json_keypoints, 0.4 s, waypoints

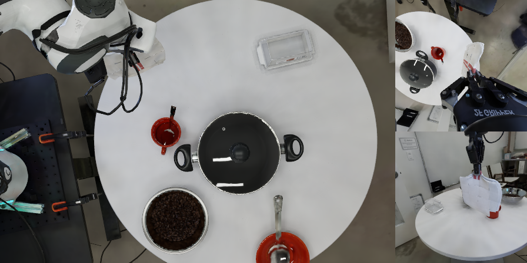R 446 231 337, 0 0 -100, -29 96 0, 9. Camera 547 -76 1386, 2 7 -100, 98 -22 1
{"arm": {"points": [445.7, 230.7, 456.8, 449.8, 217.1, 336.8, 441.2, 245.0, 336.9]}}

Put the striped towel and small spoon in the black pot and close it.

{"arm": {"points": [498.7, 168.1, 501.7, 501.8, 158.8, 381.7, 495.6, 177.9, 381.7]}}
